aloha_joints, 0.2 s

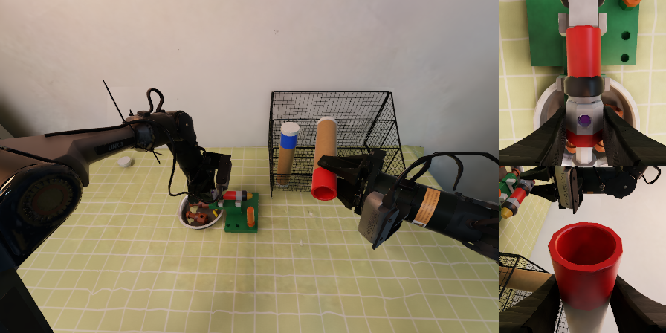R joints 4 65 -26 -68 -49 -46, 275 -107 262, 62 77 -16, 4 18 98, 41. L joints -19 112 -82 -14 63 82, 356 142 88, -2 -17 -99, -100 5 1, 27. Camera 20 22 548, 69 2 -73, 1 -100 -2
[-0.333, 1.963, -1.430, -0.251, 1.091, 1.432, 0.27, 0.064, 1.134, -0.456, -1.194, -0.857, -0.800, 0.41]

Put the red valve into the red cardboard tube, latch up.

[-0.364, 1.849, -1.394, -0.313, 1.092, 1.331, 0.23, 0.064, 1.134, -0.456, -1.194, -0.857, -0.800, 0.00]
